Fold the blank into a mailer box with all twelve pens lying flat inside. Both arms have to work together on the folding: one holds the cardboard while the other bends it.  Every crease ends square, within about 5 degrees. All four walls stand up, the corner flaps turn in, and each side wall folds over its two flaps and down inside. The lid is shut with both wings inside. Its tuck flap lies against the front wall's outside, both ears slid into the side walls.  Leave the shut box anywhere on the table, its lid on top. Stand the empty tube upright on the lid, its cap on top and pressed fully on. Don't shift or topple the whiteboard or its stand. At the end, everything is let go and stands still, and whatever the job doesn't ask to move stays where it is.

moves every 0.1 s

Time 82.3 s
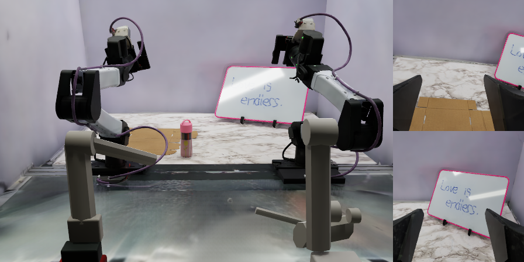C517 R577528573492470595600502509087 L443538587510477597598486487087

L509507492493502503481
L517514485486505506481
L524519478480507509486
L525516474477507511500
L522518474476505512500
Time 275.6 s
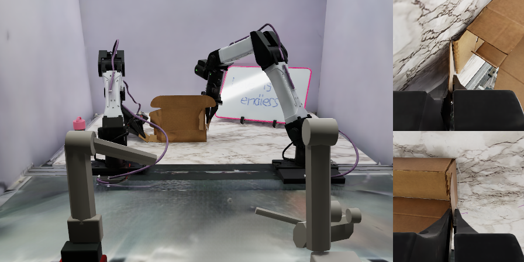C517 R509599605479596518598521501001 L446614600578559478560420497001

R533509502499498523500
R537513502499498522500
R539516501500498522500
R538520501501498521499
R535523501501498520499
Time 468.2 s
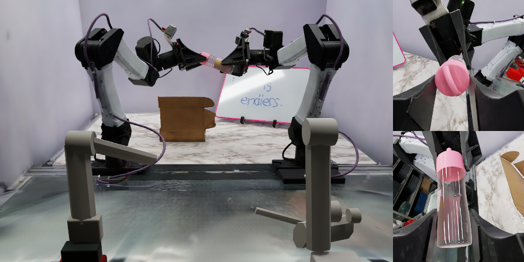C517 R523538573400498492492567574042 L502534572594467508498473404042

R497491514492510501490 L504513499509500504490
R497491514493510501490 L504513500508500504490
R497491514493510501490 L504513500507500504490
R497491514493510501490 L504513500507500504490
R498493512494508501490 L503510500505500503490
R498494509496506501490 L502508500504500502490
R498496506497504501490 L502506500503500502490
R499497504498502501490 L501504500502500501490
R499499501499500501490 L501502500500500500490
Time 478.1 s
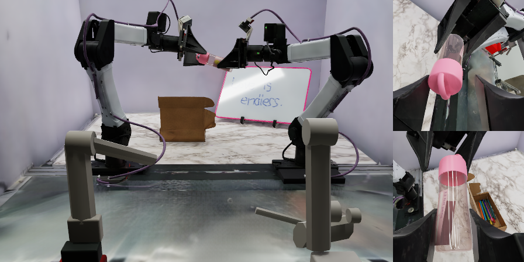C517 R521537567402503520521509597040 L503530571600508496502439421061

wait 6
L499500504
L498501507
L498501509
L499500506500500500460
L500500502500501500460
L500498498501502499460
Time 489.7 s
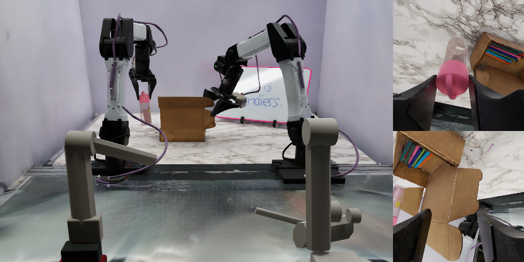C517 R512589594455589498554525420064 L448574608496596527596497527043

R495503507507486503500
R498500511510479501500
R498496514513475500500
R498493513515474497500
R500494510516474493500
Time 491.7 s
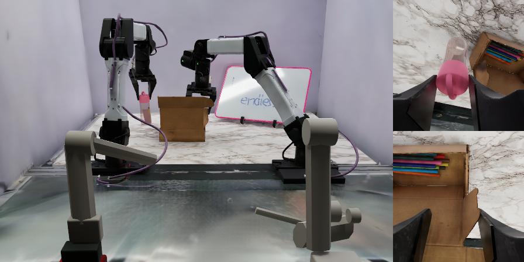C517 R500589603493598518600507497064 L448574608496596527596496527043

R511499503503497494500
R508499503502498495500
R507499503502498495500
R506499502501499496500
R504499501
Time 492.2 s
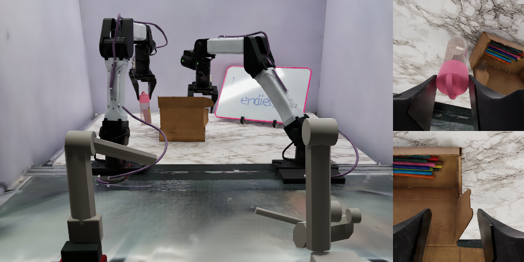C517 R502588603497598520600503500064 L448574608496596527596496527043

hold
hold
hold
hold
hold
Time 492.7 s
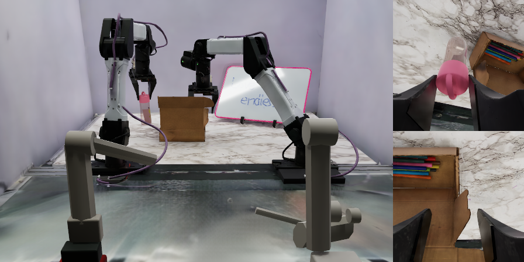C517 R503589603499598519600501500064 L448574608496596527596496527043

R498499501
R498499501
hold
hold
hold
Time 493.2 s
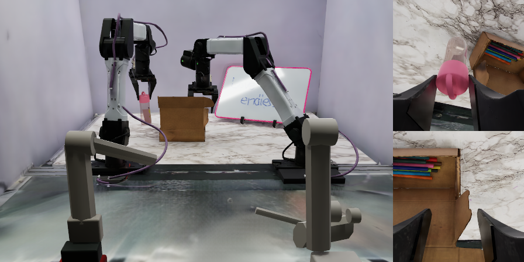C517 R502588604498598520600502500064 L448574608496596527596496527043

R500501499500500500460
R500501499500500500460
R500500499500500500460
R500501499500500500474
R500501499500500500478
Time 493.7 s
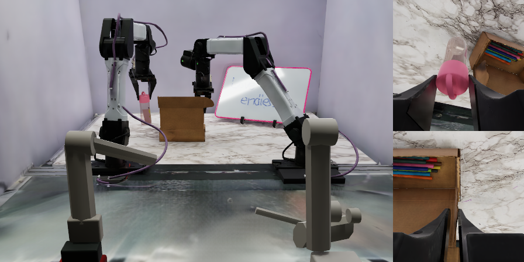C517 R502588604498598520600502500006 L448574608496596527596496527043

R500501499500500500491
hold
hold
hold
hold
hold
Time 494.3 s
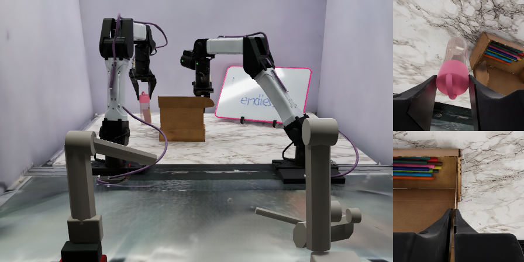C517 R502588604498598520600502500002 L448574608496596527596496527043

hold
hold
R501501499499500500517
R501501499499500500517
R501500499499500500515
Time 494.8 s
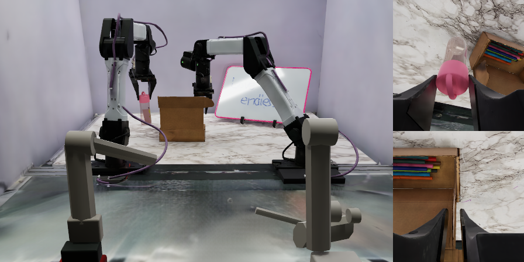C517 R503590603499598519600501500017 L448574608496596527596496527043

R499497501
R499496501
R499496501
R499496501
R499485499501500501509
R499475496501500502509
R499465494504500504507
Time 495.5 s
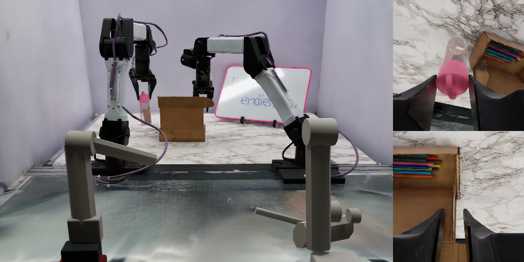C517 R502586603498598520600502500025 L448574608496596527596496527043

R500463491505500506500
R507468489502506507540
R512468490499512510540
R517473492499517514537
R519480494499520517509
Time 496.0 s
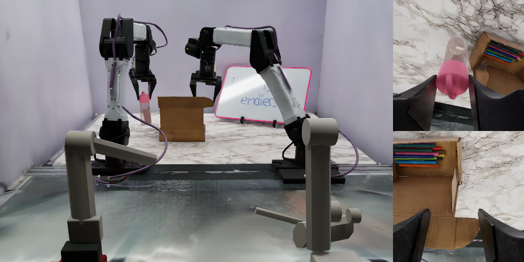C517 R506577599492597521599510493069 L448574608496596527596496527043

R520484498500523519505
R513481504504524523500
R504481504503524523500
R499485502500523522500
R495489500496524521500
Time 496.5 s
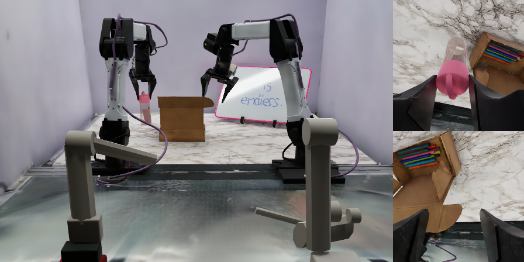C517 R515573597480595523591527467072 L448574608496596527596496527043

R494495497493524519500
R494497494490524518500
R494496493490525518500
R494495492489525518500
R495495491489525518500
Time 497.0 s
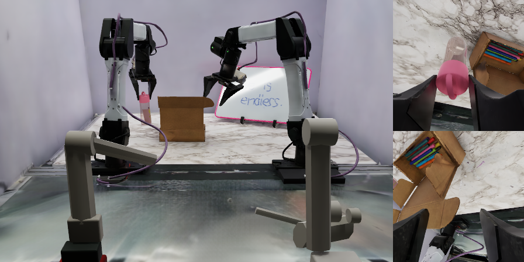C517 R516575593471594517573533441072 L448574608496596527596496527043

R494493496493519514500
R494493500496513511500
R487496505499507508500
R481501506500505506500
R476505506501503504500
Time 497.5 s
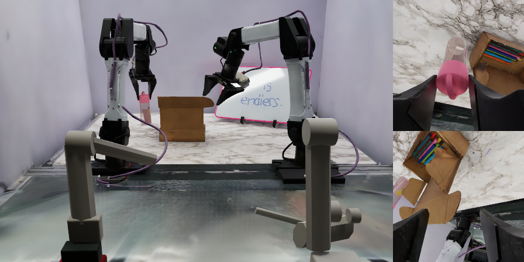C517 R515574592466592517562536430072 L448574608496596527596496527043

R472509506500502503500
R477507513502497502500
R484501521504494502500
R491493523506494502500
R493491519508489500491
